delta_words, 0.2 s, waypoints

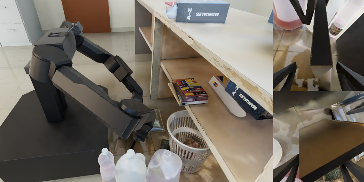R 12 769 680, -30 91 30, 33 -20 92, 74. L -14 799 789, -10 52 -85, -94 -33 -9, 76. Camera 573, 0 56 83, 100 0 0

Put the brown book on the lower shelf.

R right 0 close 1 L left 2 up 1 near 13 cw 1 close 41
